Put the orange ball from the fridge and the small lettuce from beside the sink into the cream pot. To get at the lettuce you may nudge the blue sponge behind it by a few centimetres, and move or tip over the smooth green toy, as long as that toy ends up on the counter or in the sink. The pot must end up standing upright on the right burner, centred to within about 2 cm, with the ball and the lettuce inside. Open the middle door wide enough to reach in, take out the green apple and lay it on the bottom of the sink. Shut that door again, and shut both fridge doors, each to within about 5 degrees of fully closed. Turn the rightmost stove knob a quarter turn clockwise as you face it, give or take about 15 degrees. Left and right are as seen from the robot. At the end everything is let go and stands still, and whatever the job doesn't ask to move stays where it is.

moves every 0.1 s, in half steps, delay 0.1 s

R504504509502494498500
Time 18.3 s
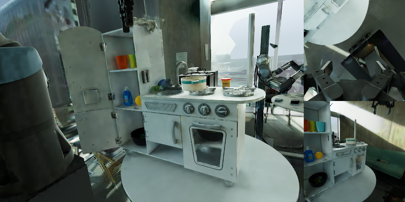C513 R484475389497600499524500403085

R506508518504490499500
R515516542511476496500
R520524558515468495500
R530536587523452491488
R535544600525444489488
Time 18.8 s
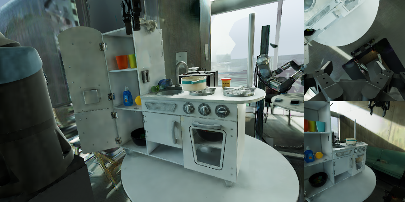C513 R488478399501600509543507410084

R539552618529434488489
R540554624529430488500
R541556628532428487491
R543554629532426487491
R543554627532428487492
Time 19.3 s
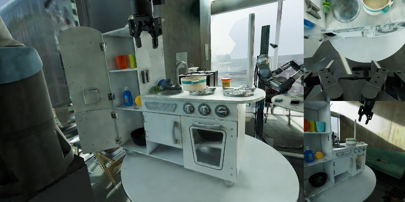C513 R499489428500594534584518449064

R541554628532426487500
R541554628532428487491
R541552628534426487491
R541552628534428487492
R541554628534428487500
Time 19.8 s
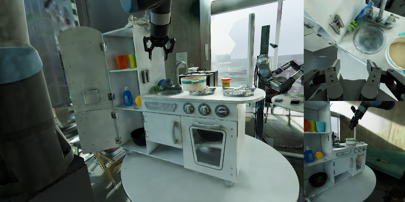C513 R509500457484583553599513509055

R533562626531430491494
R527568623530430493494
R509582613525436499495
R499590604522442503500
R485588583515454507500
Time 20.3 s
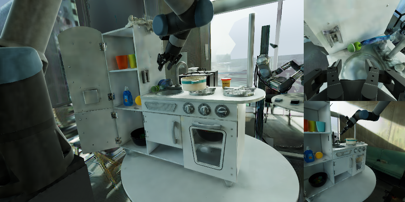C513 R515516484458571556581501559050

R483580568512462509500
R484558544506476508500
R487540530505482505500
R491520512502492502500
R495512505
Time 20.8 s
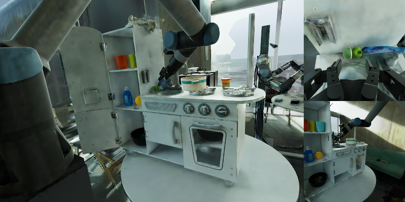C513 R513527495445566551567500574050

R496506499
R496506499
R496504499
R496504499
R496504499
R496504499
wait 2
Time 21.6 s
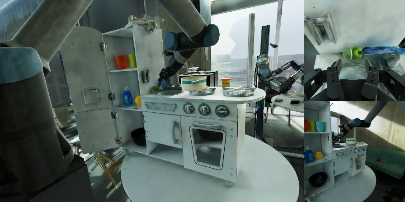C513 R512528495444566551567500574050

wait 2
R496504499503506503500
R492506498507514506500
R482512496514530511500
R479512493517540514500
R477512493521544517491
R479510493521542517491
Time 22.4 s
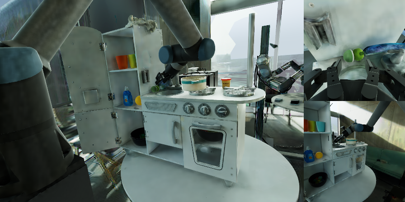C513 R508531494452555569582500557049

R481514492519542517492
R481516492516540518500
R483516492516540518500
R481516492519540517500
R483514492515532514500
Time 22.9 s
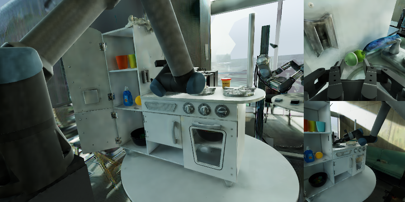C513 R502535492474537589596506526041

R487512495512524511500
R494506499505512505500
R498502500502506502500
hold
hold
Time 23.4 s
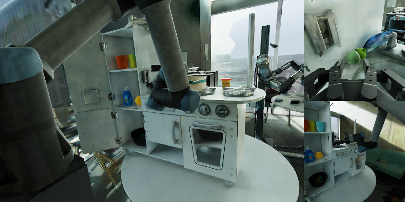C513 R501537492479533592598509519041

R502496500
R502496500
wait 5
R497506512500498500500
R494514525500496500500
R492518533
R491518533500496500500
R491516529
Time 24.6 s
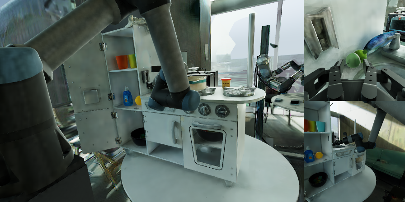C513 R500538497478532592598508521041

R492516527
R495512515500500500460
R496510507500500500460
R498506502500500500461
R498508502498498502467
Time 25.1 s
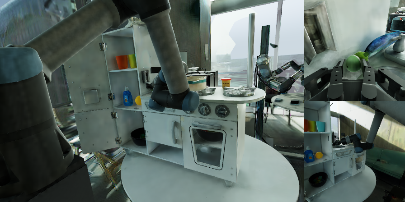C513 R500539500478532592597508521033

R496508499498498502467
R496506499500500500467
R498506500
R498508500
R498506500
